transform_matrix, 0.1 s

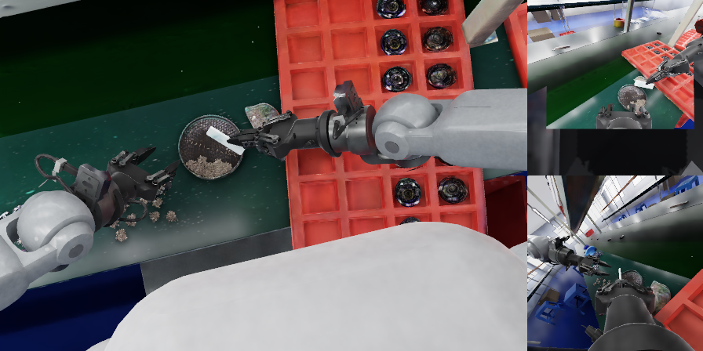R 345 -23 84, 23 85 -47, 68 -48 -55, 5. L 347 98 67, 43 -47 -77, -67 -74 8, 50. Camera 113 -25 1086, 16 -4 -99, -23 -97 0
right matrix: 0.698 0.678 0.231 0.345 0.188 -0.484 0.854 -0.023 0.691 -0.553 -0.466 0.084; gripper: 0.005
left matrix: 0.607 -0.669 0.429 0.347 -0.479 -0.739 -0.474 0.098 0.634 0.082 -0.769 0.067; gripper: 0.050

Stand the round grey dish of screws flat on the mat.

right matrix: 0.601 0.780 0.173 0.350 0.327 -0.437 0.838 -0.035 0.730 -0.447 -0.517 0.086; gripper: 0.000
left matrix: 0.695 -0.569 0.440 0.346 -0.419 -0.817 -0.396 0.089 0.584 0.091 -0.806 0.067; gripper: 0.037
